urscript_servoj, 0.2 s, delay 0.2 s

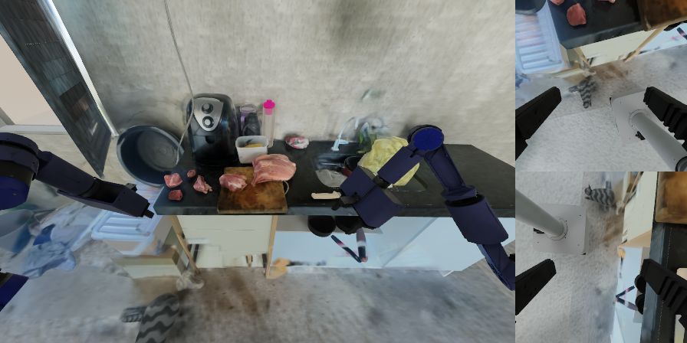R joints -21 55 64 -102 81 116 -44, 497 -275 166, -4 37 -93, 100 7 -1, 82. L joints 4 64 -45 -114 -63 117 -52, 503 330 197, 35 -9 -93, -26 -97 0, 82. Base. Camera 171 -1 600, 79 -3 -61, -2 -100 2
servoj([-0.3624, 0.9646, 1.1107, -1.7787, 1.4092, 2.0267, -0.7718]) # right
rq_move(0) # right
servoj([0.0736, 1.1087, -0.7858, -1.9970, -1.0995, 2.0503, -0.8992]) # left
rq_move(0) # left
set_base([0.000, 0.000, 0.0000])

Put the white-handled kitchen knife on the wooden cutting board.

rq_move(2) # right
set_base([0.020, 0.000, 0.0000])
